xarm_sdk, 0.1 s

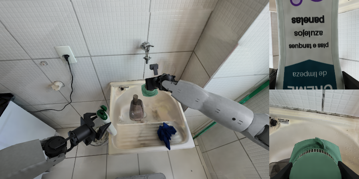R 633 -91 205, 64 16 -75, 18 -98 -5, 55. L 407 177 231, 63 -69 -37, 74 67 1, 72. Base. Head -5 55. Camera 166 55 784, 59 -6 -81, -9 -100 1
right.set_servo_cartesian([633.4, -91.2, 205.1, -176.0, -41.2, 7.9])
right.set_gripper_position(523)
left.set_servo_cartesian([406.7, 177.4, 231.4, 178.9, 68.6, 131.3])
left.set_gripper_position(682)
base.move(0.0, 0.0, 0.0)
head.move(-4.9, 54.6)

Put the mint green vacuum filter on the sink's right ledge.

right.set_servo_cartesian([641.5, -118.1, 198.6, -177.7, -40.8, 7.2])
right.set_gripper_position(460)
left.set_servo_cartesian([406.7, 177.4, 231.4, 178.8, 68.6, 131.2])
left.set_gripper_position(301)
